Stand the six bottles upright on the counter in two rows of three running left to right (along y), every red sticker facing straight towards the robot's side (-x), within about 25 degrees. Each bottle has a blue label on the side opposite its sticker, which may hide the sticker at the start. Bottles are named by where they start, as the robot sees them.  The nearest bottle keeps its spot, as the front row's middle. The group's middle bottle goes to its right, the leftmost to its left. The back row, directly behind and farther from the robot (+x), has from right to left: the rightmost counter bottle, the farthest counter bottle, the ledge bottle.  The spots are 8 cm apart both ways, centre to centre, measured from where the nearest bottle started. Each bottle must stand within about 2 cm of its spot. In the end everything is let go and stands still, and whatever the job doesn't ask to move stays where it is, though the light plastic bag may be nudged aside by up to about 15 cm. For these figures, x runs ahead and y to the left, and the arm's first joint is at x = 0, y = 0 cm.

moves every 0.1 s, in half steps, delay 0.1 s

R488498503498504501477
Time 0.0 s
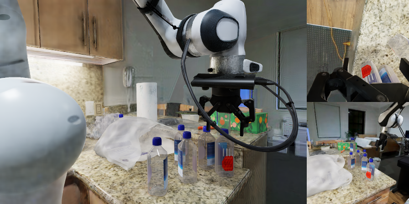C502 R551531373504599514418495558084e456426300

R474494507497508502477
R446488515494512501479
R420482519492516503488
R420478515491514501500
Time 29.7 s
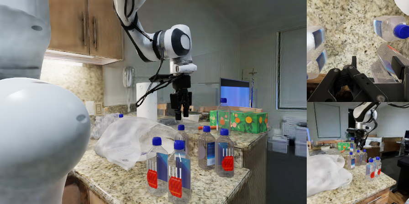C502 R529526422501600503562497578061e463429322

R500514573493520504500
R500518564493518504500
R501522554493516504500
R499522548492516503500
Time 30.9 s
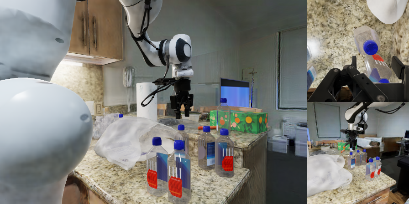C502 R532528439500600503572498569061e471435335

R487516510494506501500
R488514507494506501500
R487514506494506501500
R486514504494504501500
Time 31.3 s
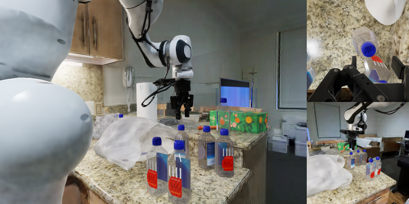C502 R532529439500600503573498569061e471435337

R489512505494504501500
R492508503
R498504501
hold
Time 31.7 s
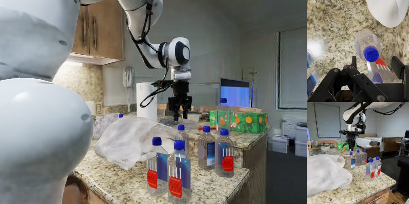C502 R530530440499600501574501567061e472436338

R505498497
R502498496
hold
hold
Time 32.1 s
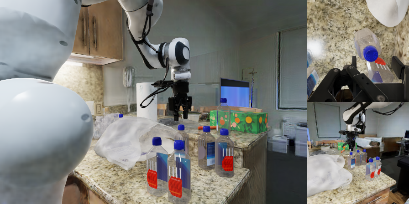C502 R530530440499600500574500567061e472436339

hold
R502518499
R502534499
R502554499
R503570501
R502558503
R502548503
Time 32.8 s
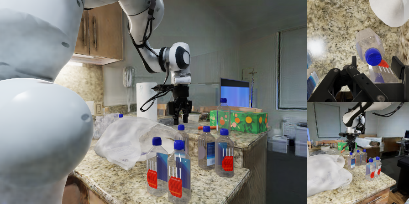C502 R530537440498600498574503567061e473437340

R502534503
R502522503505500497500
R502514503505500497500
R502510503505500497460
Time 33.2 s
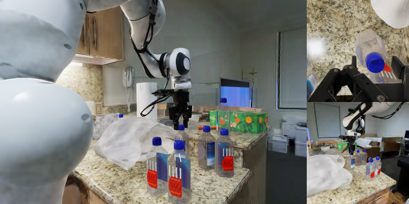C502 R530541440498600498574503567061e474438341

R502508503505500497460
R502508503505500497460
R502508503505500497460
R502506499505500497460
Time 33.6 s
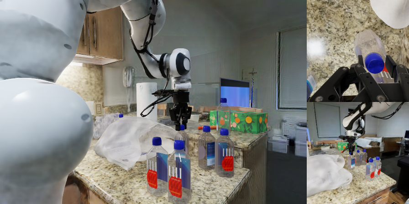C502 R530541440498600499574502567032e474438341

R501504497503500498467
R500504496501500497468
R499504494499500498468
R499504494
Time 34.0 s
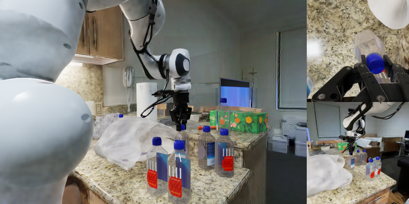C502 R531541441500600500574500568031e474438341

R500504496
R500504496
R500504496
R500486496
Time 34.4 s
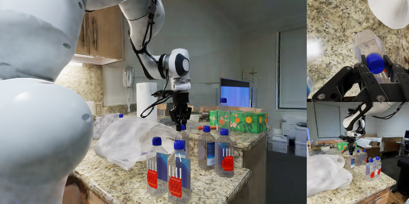C502 R531541441500600500574500568031e473438340

R500468496
R501456497
R498442497
R498446497
R496454498
R497466499
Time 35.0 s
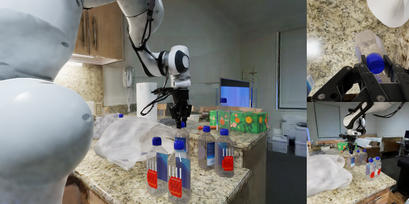C502 R531537440501600501574499567031e472437339

R498474501
R498478501
R499480503
R499484503
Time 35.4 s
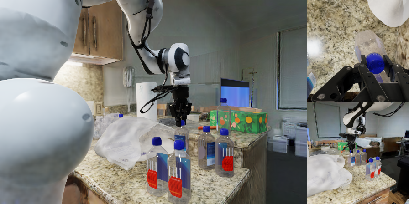C502 R530535440500600500574500568031e472437339

R501492502
hold
R501504502
R501506502
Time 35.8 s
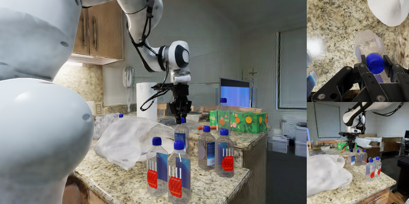C502 R530533440500600499574500567031e472437339

R499506503
R499506503
R499504503
R501504502
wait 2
